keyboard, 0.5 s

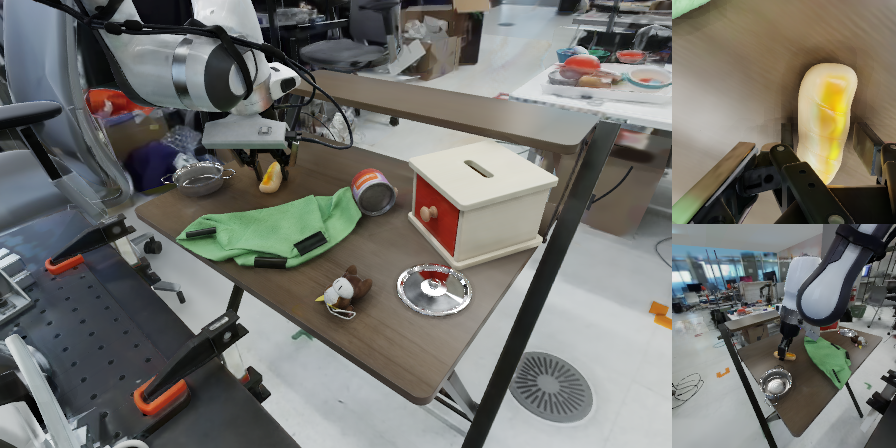R -152 379 717, 3 97 25, -99 1 11, 49. Camera 393, -4 58 82, 100 6 0

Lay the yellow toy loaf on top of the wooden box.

> d1 w1 x44
